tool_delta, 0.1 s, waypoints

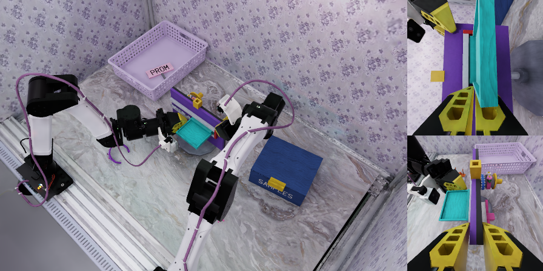R 53 881 641, -59 62 52, 67 1 74, 18. L -70 929 696, 95 9 31, -7 100 -6, 0. Camera 1057, 0 82 57, 100 1 0

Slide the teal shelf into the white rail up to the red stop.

R500500500499500500499 L504507507496497496500
